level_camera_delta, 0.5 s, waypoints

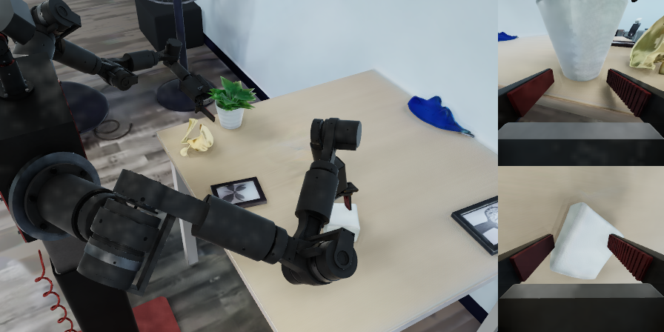R 247 944 854, 25 96 14, 85 -29 44, 86. L -93 970 1395, 65 24 -72, -74 0 -67, 86. Camera 985, 0 66 75, 100 0 0

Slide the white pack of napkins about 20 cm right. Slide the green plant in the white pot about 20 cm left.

R516501463499501500500 L500500500500500500499
